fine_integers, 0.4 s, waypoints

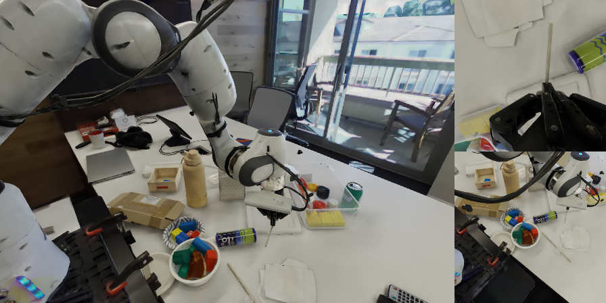R 620 -180 81, 8 -6 -99, -42 91 -9, 4. Camera 134 -514 655, 58 68 -46, 75 -66 -2
62043,-18029,8139,-6581,29991,-1138,357

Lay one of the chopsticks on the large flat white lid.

71853,-9618,6400,-12306,28306,-1693,2
